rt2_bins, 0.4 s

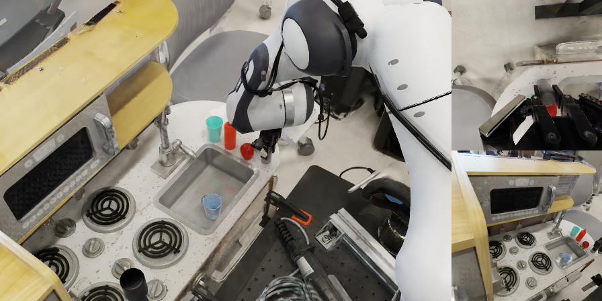R 491 -310 45, 0 0 -100, 0 100 0, 27. Camera 82 417 1045, 39 -51 -77, -80 -60 0

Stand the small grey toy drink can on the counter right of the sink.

0 128 129 126 128 128 125 255
